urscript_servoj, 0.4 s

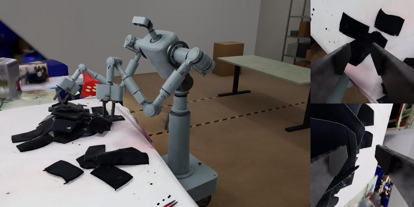R joints 152 -83 -63 -95 15 87 -119, 735 -486 230, 66 5 -75, 75 5 67, 60. L joints -159 -103 142 -104 -8 136 -99, 599 160 311, 18 16 -97, 68 -74 0, 44. Base. Head 0 66. Camera 1129 1536 912, -49 -80 -34, -85 52 0
servoj([2.6498, -1.4433, -1.0916, -1.6613, 0.2691, 1.5205, -2.0810]) # right
rq_move(80) # right
servoj([-2.7817, -1.7999, 2.4717, -1.8152, -0.1469, 2.3797, -1.7208]) # left
rq_move(128) # left
set_base([0.000, 0.000, 0.0000])
set_head([0.0010, 1.1517])

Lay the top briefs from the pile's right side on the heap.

servoj([2.6629, -1.4096, -1.1079, -1.6992, 0.2902, 1.5768, -2.0398]) # right
rq_move(81) # right
rq_move(127) # left
set_base([0.000, 0.000, 0.0003])
set_head([0.0001, 1.1498])
